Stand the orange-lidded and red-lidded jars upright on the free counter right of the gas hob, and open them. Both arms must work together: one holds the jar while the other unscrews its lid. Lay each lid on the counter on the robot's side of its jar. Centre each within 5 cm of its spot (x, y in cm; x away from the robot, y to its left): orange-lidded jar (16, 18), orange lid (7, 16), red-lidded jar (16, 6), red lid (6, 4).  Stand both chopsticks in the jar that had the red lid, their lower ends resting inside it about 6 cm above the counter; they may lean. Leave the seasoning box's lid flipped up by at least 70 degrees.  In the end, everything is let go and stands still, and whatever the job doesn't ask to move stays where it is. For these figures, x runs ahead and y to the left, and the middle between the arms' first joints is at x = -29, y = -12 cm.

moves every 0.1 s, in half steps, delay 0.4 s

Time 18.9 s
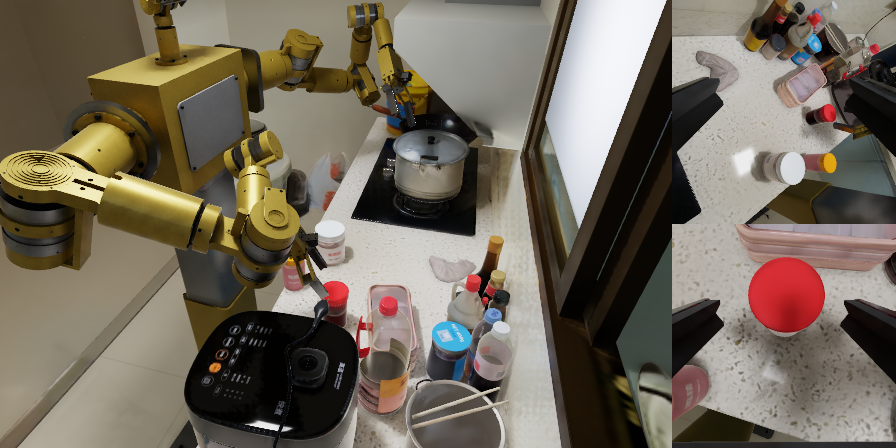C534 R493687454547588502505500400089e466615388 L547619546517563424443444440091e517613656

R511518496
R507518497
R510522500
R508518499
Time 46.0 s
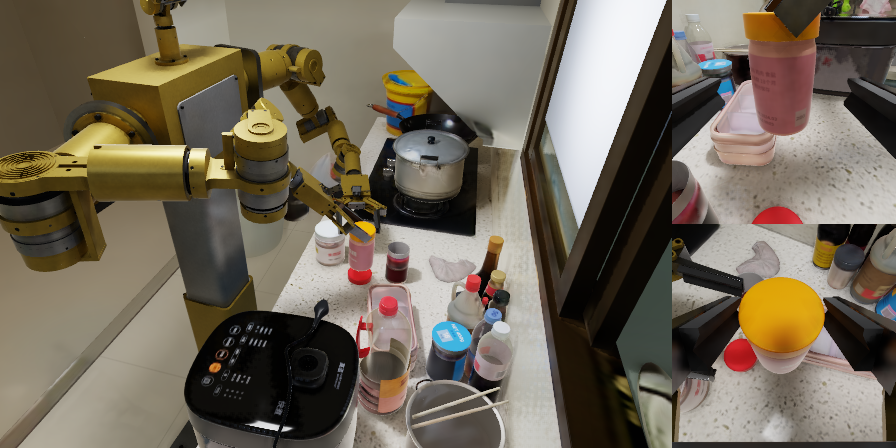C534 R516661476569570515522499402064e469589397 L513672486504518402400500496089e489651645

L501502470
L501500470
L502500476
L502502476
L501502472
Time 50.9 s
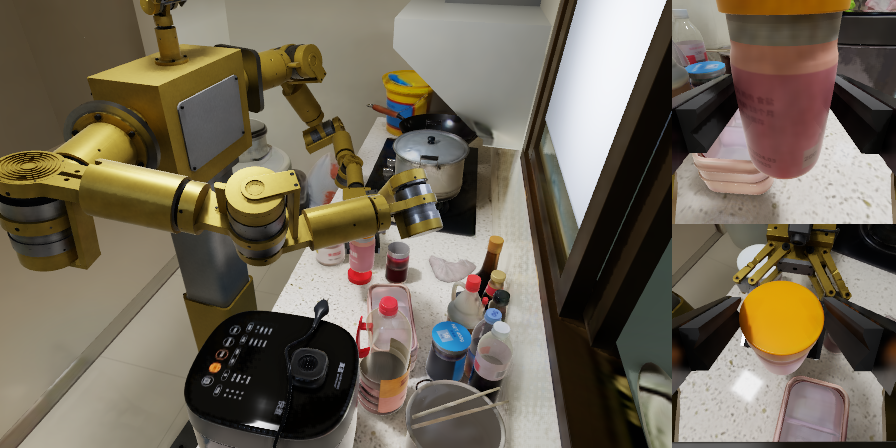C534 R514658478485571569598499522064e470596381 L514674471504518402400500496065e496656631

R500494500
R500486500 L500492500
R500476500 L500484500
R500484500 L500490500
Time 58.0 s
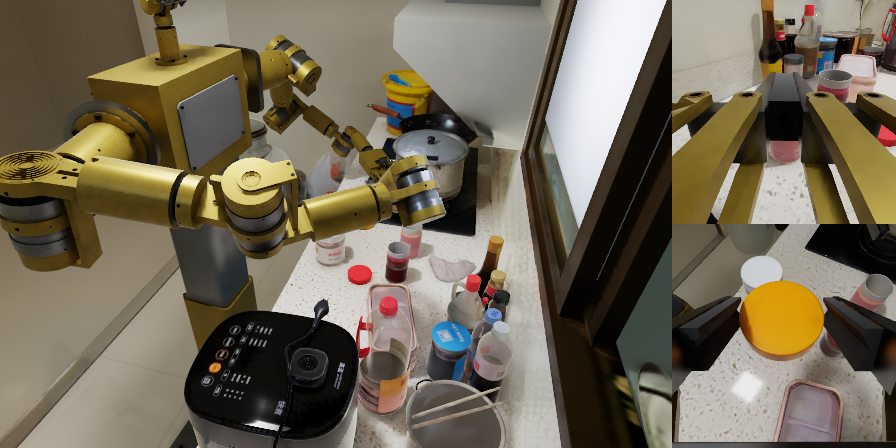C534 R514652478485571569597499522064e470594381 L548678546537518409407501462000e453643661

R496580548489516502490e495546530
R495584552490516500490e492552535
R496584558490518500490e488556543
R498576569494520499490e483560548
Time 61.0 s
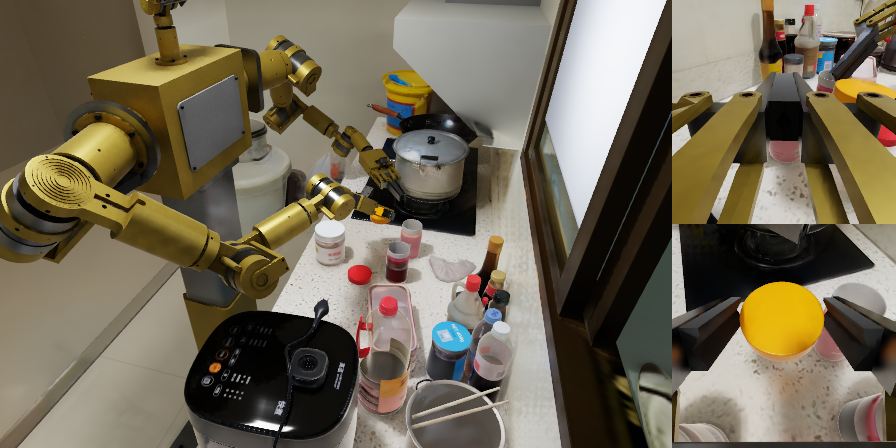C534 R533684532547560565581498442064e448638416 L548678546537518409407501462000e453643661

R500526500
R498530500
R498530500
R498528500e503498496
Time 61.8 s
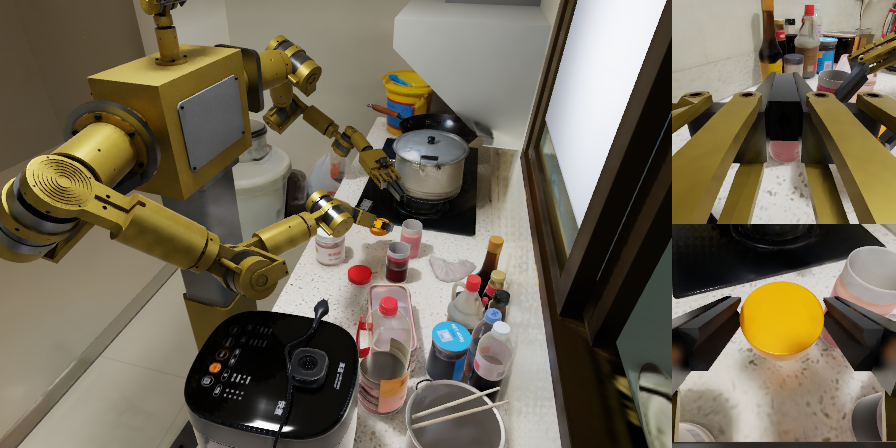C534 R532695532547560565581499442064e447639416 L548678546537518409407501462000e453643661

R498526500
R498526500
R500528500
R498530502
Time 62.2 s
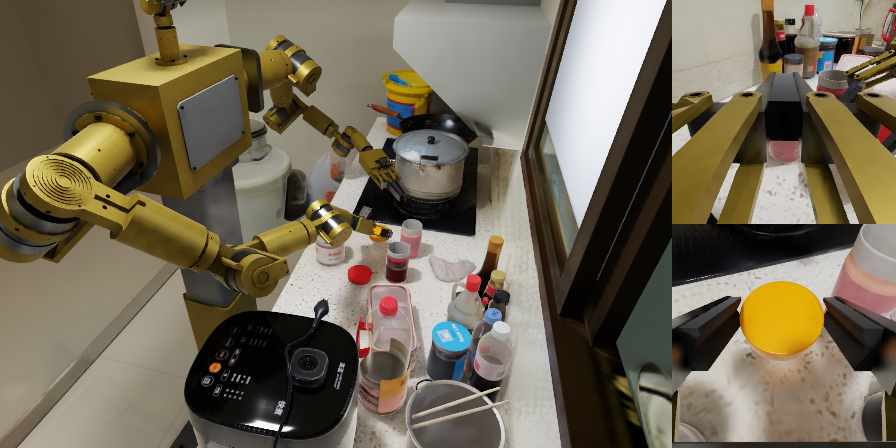C534 R532701532547560565582498442064e446640416 L548678546537518409407501462000e453643661

R498530502
R498524500
R498524500
R500528500
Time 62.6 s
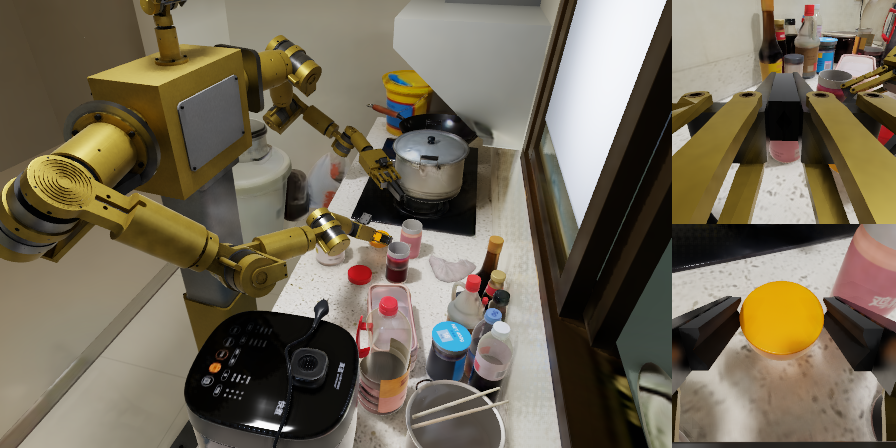C534 R532706532547560565582498442064e445640418 L548678546537518409407501462000e453643661

R498520502
R496512501
R500510500
R500506500500500500514
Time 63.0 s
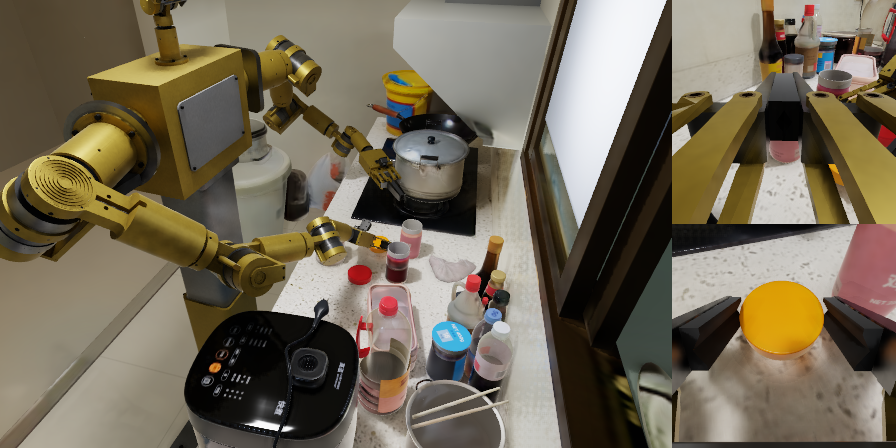C534 R533712532547560565582498442064e444640420 L548678546537518409407501462000e453643661

R498502500502502500510
R500500500500500500509
hold
hold
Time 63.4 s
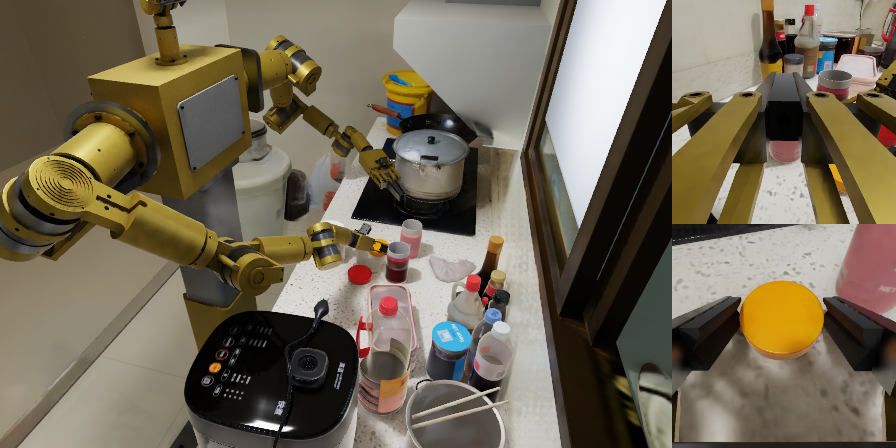C534 R532714532547560564582498442064e443640421 L548678546537518409407501462000e453643661

hold
hold
R500456500
R500414500
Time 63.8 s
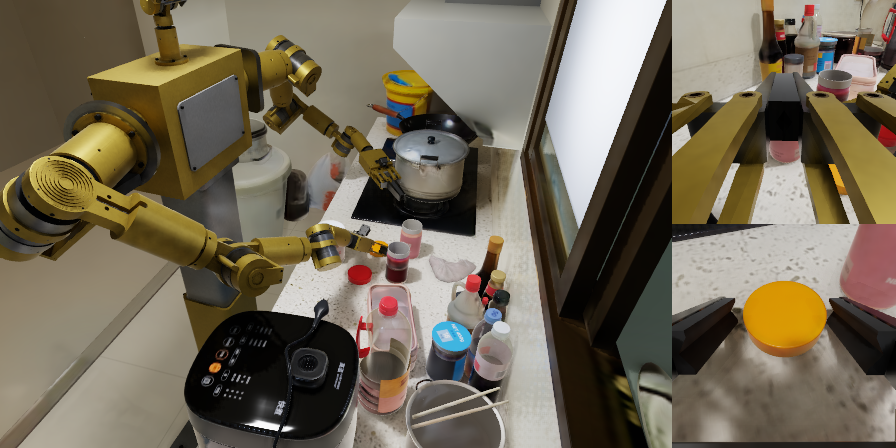C534 R532715532547560564581499442072e443640421 L548678546537518409407501462000e453643661

R509394497499498494500
R507396495
R502410468498502500500e535482453
R496424440495508503500e534486437
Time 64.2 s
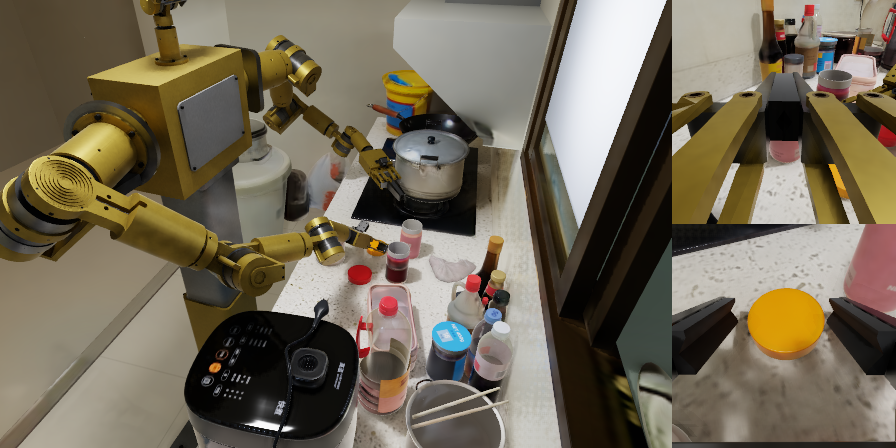C534 R530710533546561565581502441072e445640419 L548678546537518409407501462000e453643661

R496434420494510501496
R492436417496508501500
R491442413495510505495
R493442411495512505500
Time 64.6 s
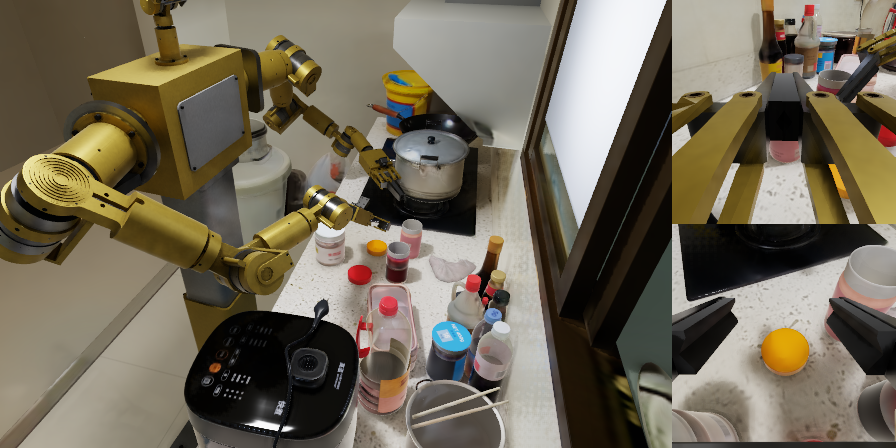C534 R529690529546562564580502440072e450638410 L548678546537518409407501462000e453643661

R493438413495510503500
R493438415495510505500
R493438415495512505494
R493438415495512503494
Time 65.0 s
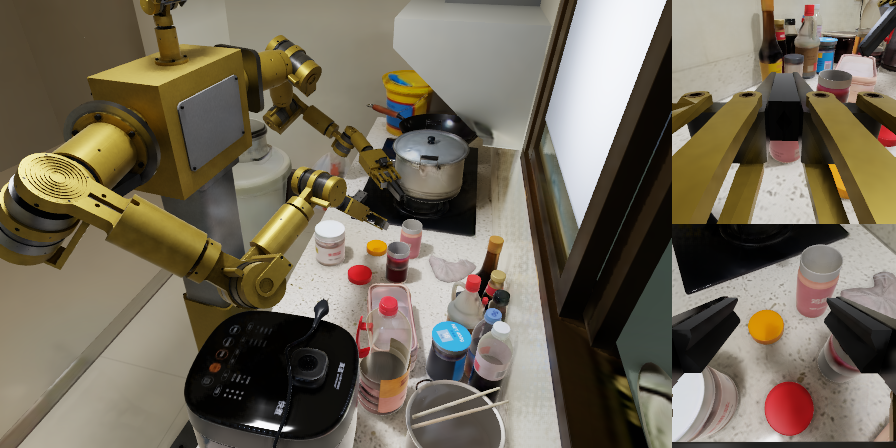C534 R526677511548566557575503434068e455635397 L548678546537518409407501462000e453643661

R499464451498506502500
R504488487
hold
hold
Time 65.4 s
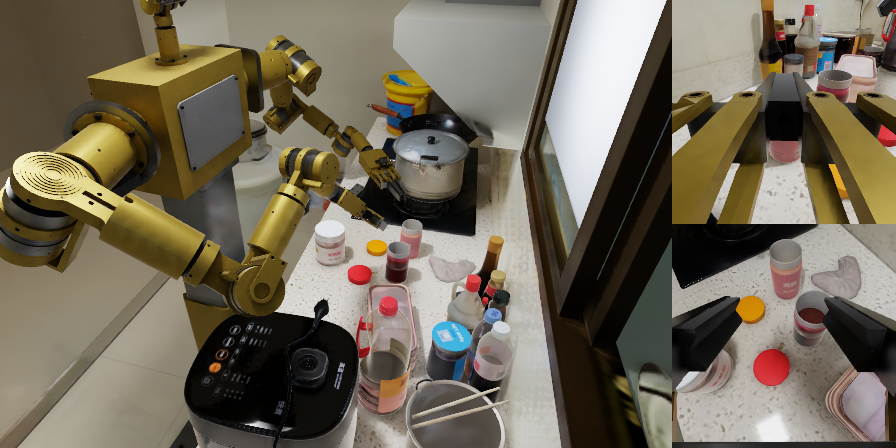C534 R523665493549571551569504427064e459630388 L548678546537518409407501462000e453643661

hold
R525504476496504499500e501498494
R580516405489518502500e504492478
R635532311482534509500e506486456
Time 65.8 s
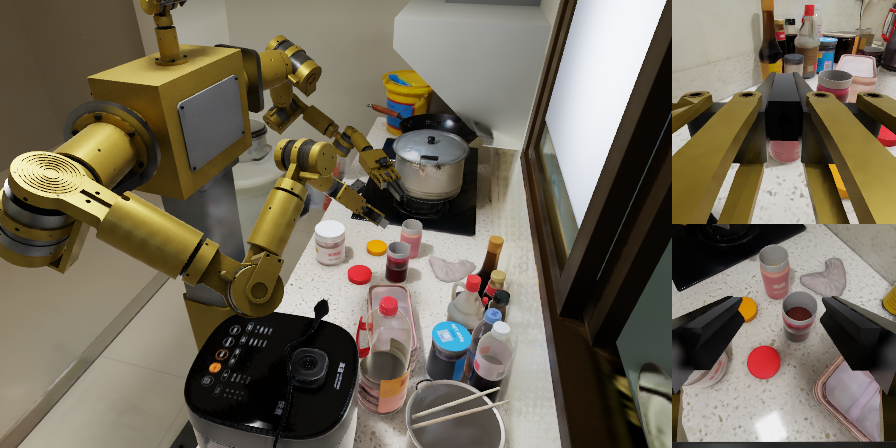C534 R523660489550571550567504426062e461628385 L548678546537518409407501462000e453643661

R656542227477546516500e507478438
R635544175478550522500e505472428
R568522303489530514500e502482454
R535520301493530517500e501480451
R520532229493536527500e497472437
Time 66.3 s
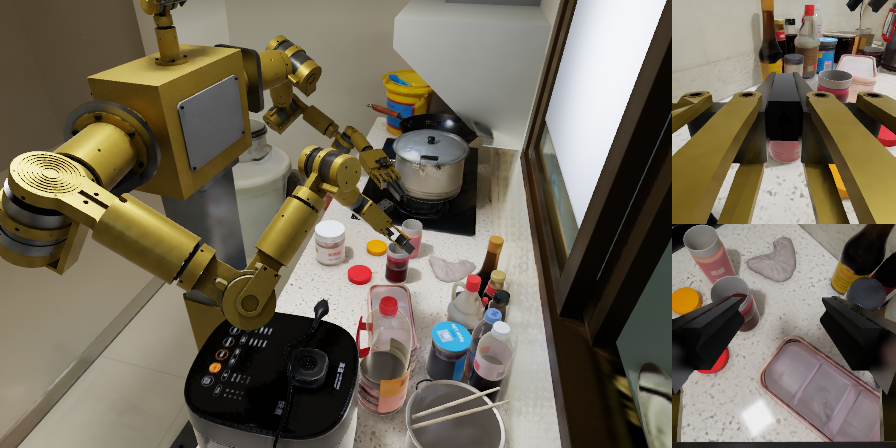C534 R543667461553578533554499416062e461626380 L548678546537518409407501462000e453643661

R493528229499538528500e494468430
R474518302502528523500e494472444
R478510386503516515500e496480467
R491502458503506505500e498492487
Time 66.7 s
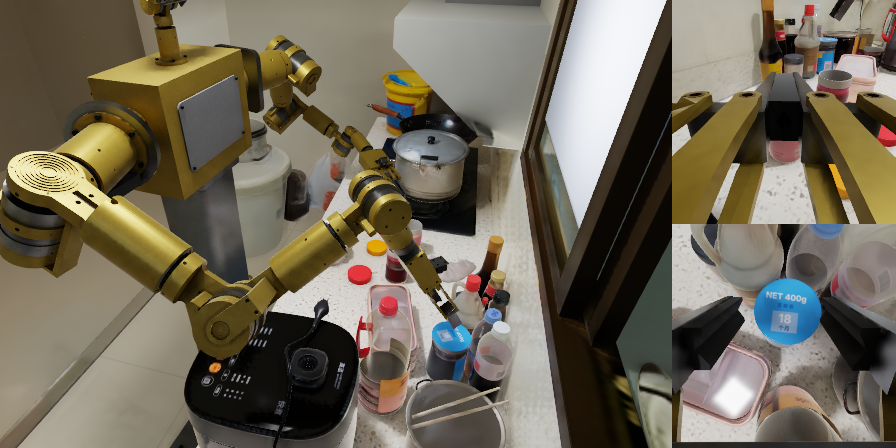C534 R558674408546588511531496405062e462621368 L548678546537518409407501462000e453643661

R499498492
hold
hold
hold
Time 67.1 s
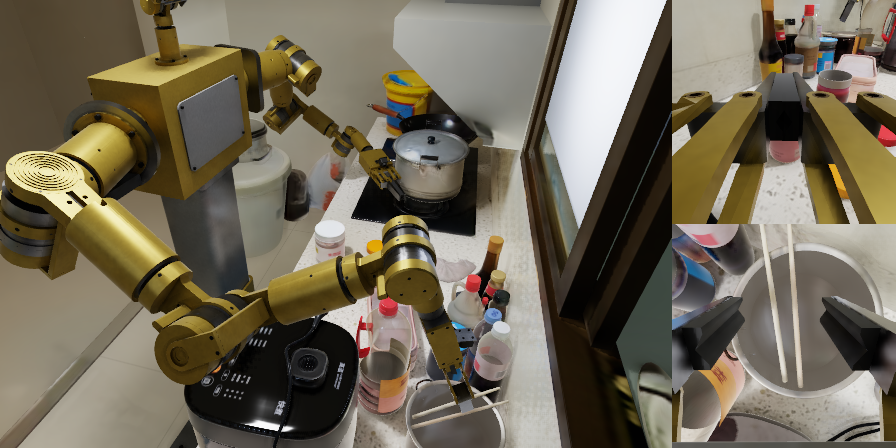C534 R554678372534594505515500401062e461617358 L548678546537518409407501462000e453643661

R504512503500496500492
R504524503500492500492
R504528503500490500495
R504528501500490500493
R504528501500492502493
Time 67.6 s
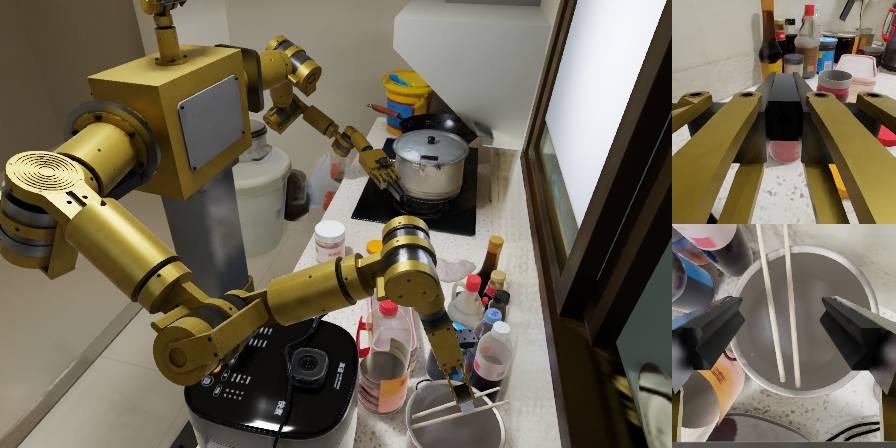C534 R555677371535594505515500401061e461617358 L548678546537518409407501462000e453643661

R504528501500492502495
R505526505
R506528503
R508528503
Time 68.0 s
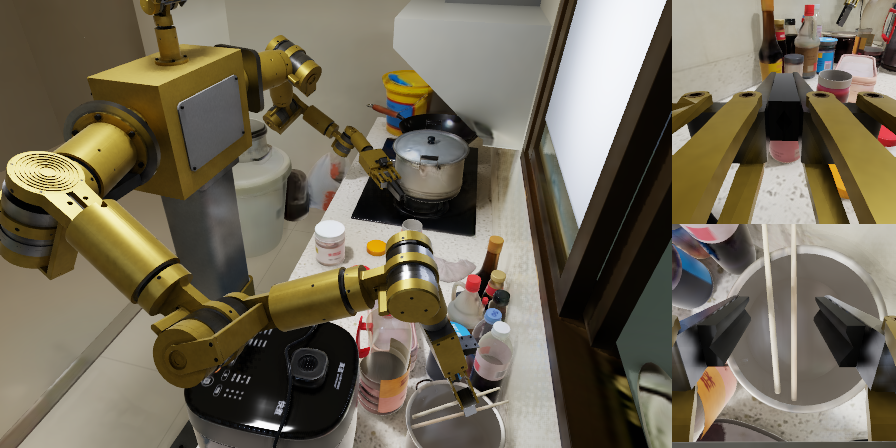C534 R556682372535594508523499403050e461618358 L548678546537518409407501462000e453643661

R504516503
R502508502
R502508500
R500506502500498500460
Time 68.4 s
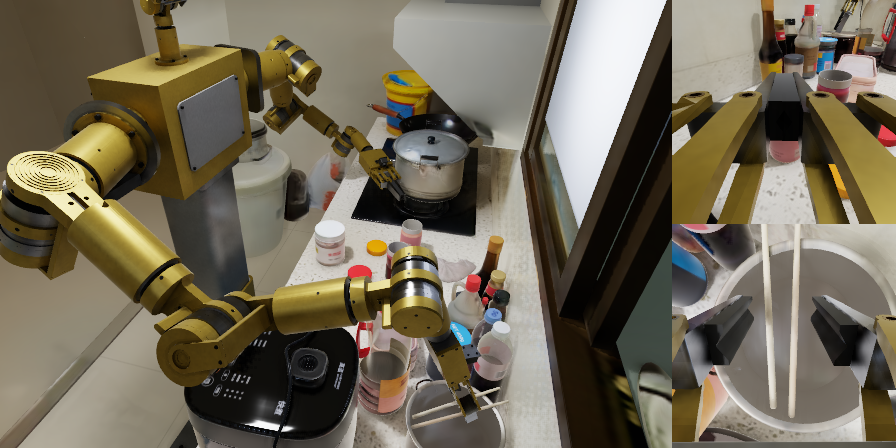C534 R558688372534594508526499403048e461618359 L548678546537518409407501462000e453643661

R500502502500498500460
R500500500500500500465
R500500498500500500484
R500500500500500500491
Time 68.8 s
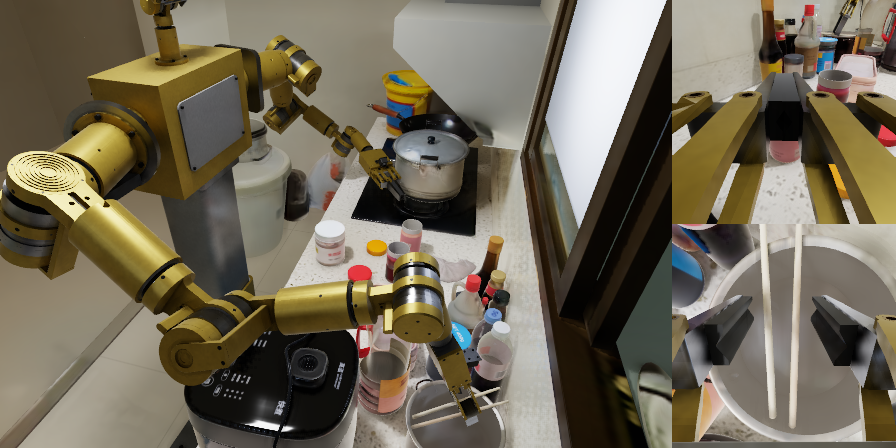C534 R558690372534594509526499403041e461619360 L548678546537518409407501462000e453643661

R500500500500500500492
R500500498500500500492
R498458502501500496492
R496418501502500490492
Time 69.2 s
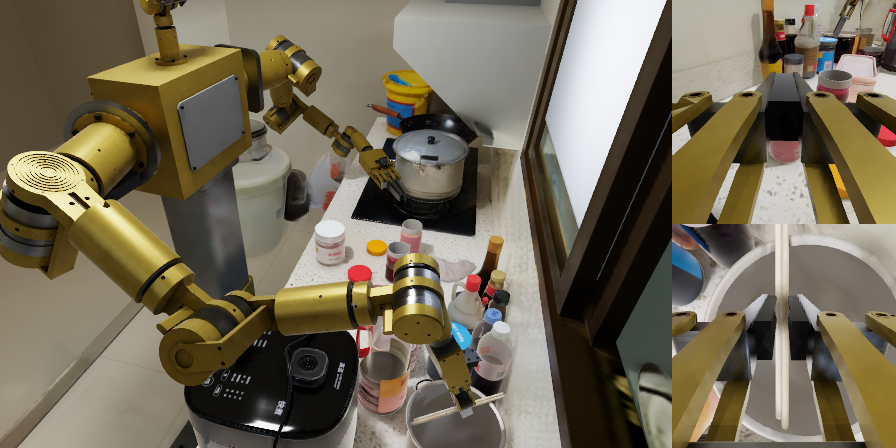C534 R558690372534594509526499404009e461619360 L548678546537518409407501462000e453643661

R494406499502500486492
R492406501503500484492
R494410513505500483492
R494414523505498485492
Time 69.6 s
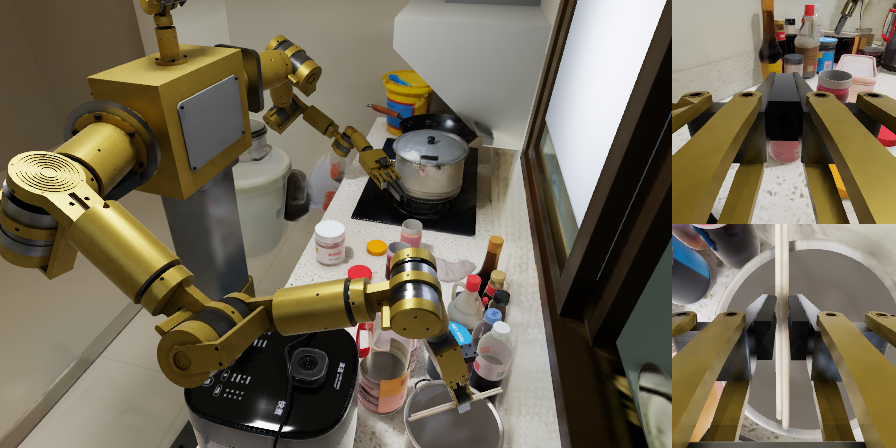C534 R557686374535593510527500404009e460619358 L548678546537518409407501462000e453643661

R498418536502496486492
R502418547504496487492
R503420551504494489492
R503420553504494489492
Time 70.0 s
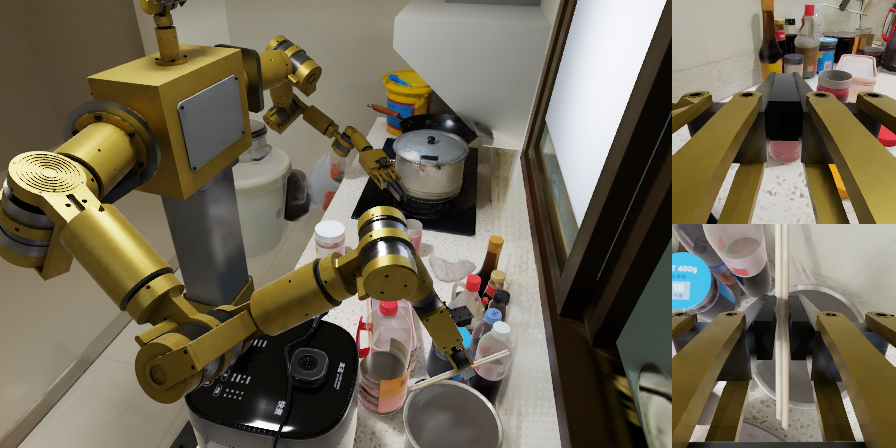C534 R556664377546588513527500404009e458619353 L548678546537518409407501462000e453643661

R504416556506494487492
R502418555504494489492
R502454533501496494492
R502484511
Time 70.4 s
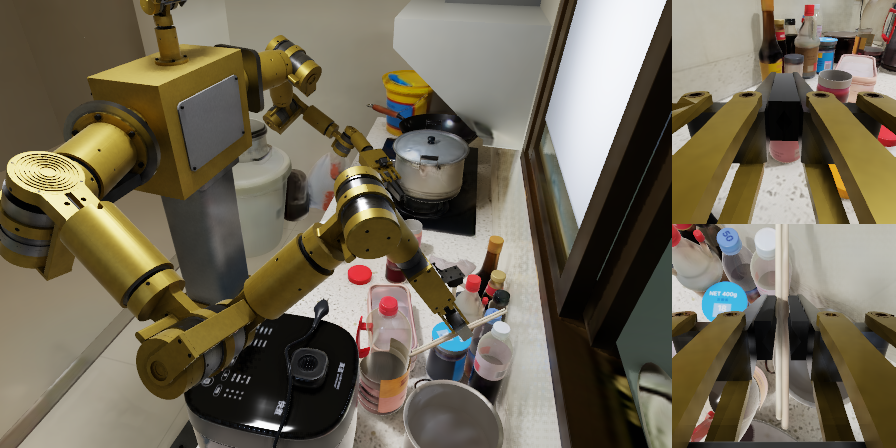C534 R555649386552583517530500405009e459616353 L548678546537518409407501462000e453643661

R500496500
hold
hold
R503502505500502500492e500502502
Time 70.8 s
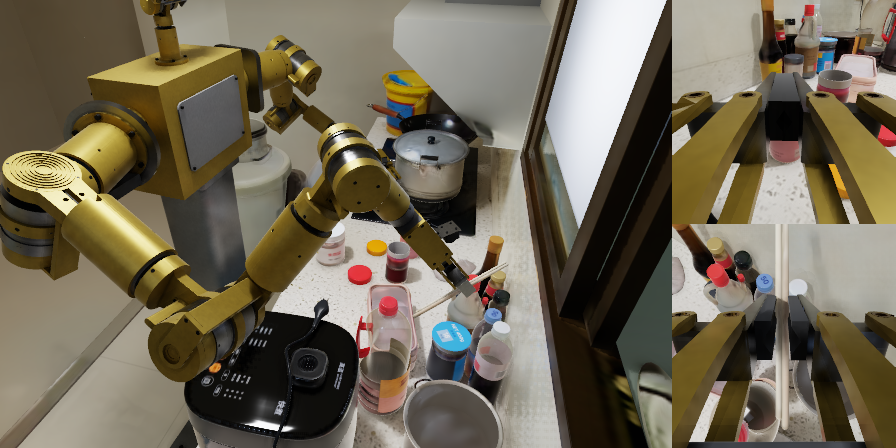C534 R556635395558579521533501406009e462612356 L548678546537518409407501462000e453643661

R511512518500504500492e503504509
R522522538500506498492e505506517
R530532558500508498492e507508528
R535540575499508496492e510506536
R536546594499508494492e509506542
R536548608497508491492e510504548
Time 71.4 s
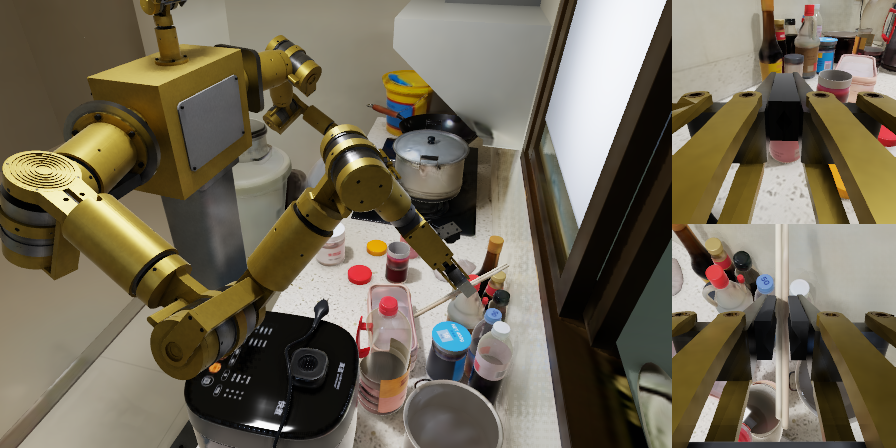C534 R557637398558579520531501405009e463612358 L548678546537518409407501462000e453643661

R535548622498506487492e511502553
R531544635499502482492e509502554
R521540642500498480492e506502556
R511536652502492478492e506498556
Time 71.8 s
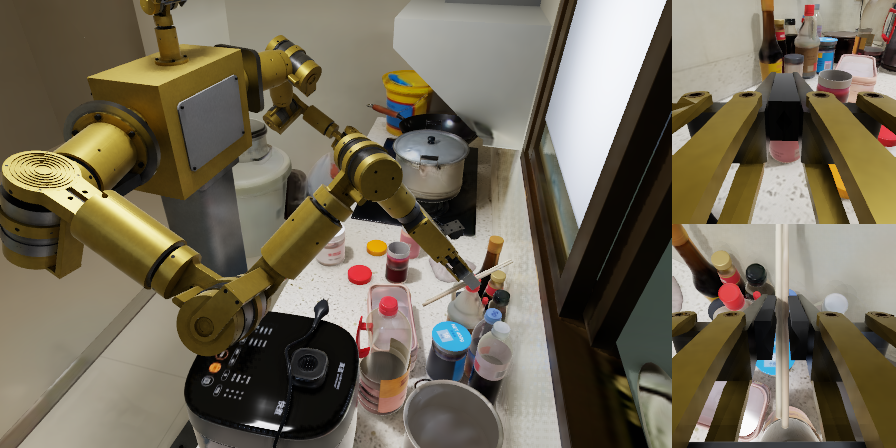C534 R565646414563577515523500403009e464614365 L548678546537518409407501462000e453643661

R500530658504488476491e504496556
R488526660504484476491e505494554
R475524662504478476491e503492551
R462522654506474479491e502490547
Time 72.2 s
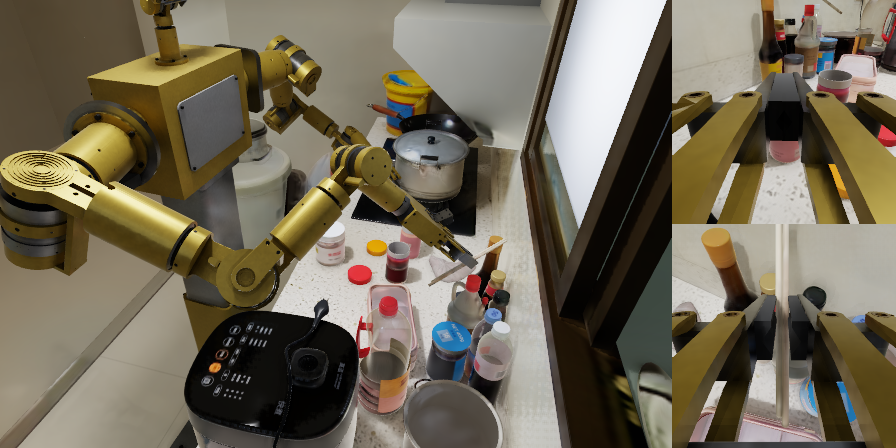C534 R572655443573566514520499402009e466614377 L548678546537518409407501462000e453643661

R452522642505474483491e501490543
R449522625505474485491e501490541
R448520611504474489491e500490533
R453518583501478492491e499492526
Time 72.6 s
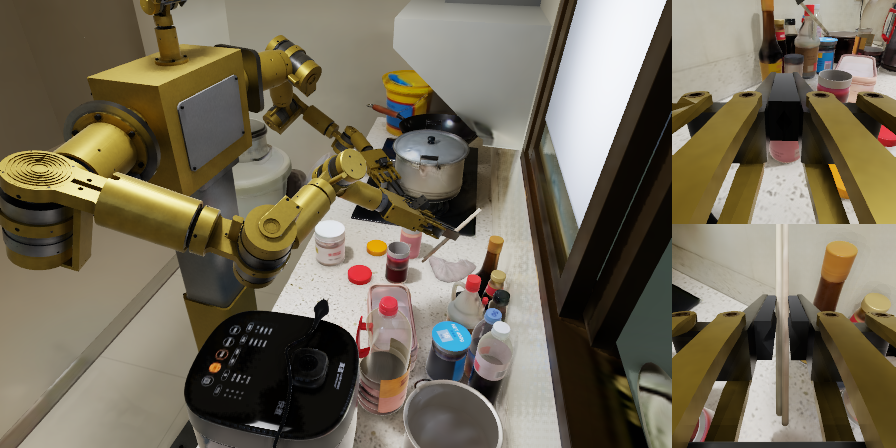C534 R570661476581551527532500405009e467613387 L548678546537518409407501462000e453643661

R463514560501484494491e501494518
R478510535501490496491e500496512
R492502513e499498504
hold
